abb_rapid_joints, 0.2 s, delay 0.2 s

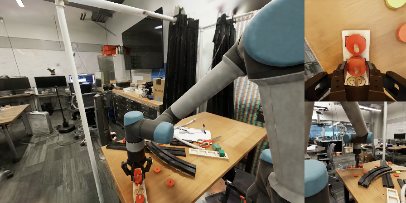R joints -159 -74 118 -134 -90 51, 418 300 45, -1 -1 -100, -51 -86 1, 34. Camera 29 543 512, 73 -64 -25, -67 -75 -3
MoveAbsJ [-159.5,-73.5,118.4,-134.5,-90.0,51.1], vmax, fine, tool0;
g_MoveTo 33.5;

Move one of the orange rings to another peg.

MoveAbsJ [-159.2,-77.3,116.3,-128.7,-90.0,51.4], vmax, fine, tool0;
g_MoveTo 19.8;
